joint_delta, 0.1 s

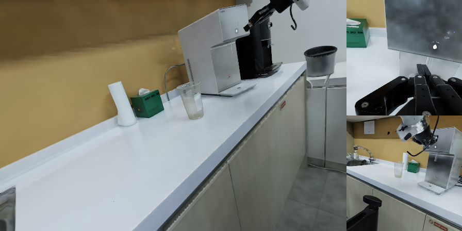R joints -19 -9 -21 -133 94 144 61, 533 -331 283, 91 4 -41, 5 -100 1, 0. Camera 193 442 254, 74 -59 -31, -67 -70 -26

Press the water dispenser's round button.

R497532494532480489524500
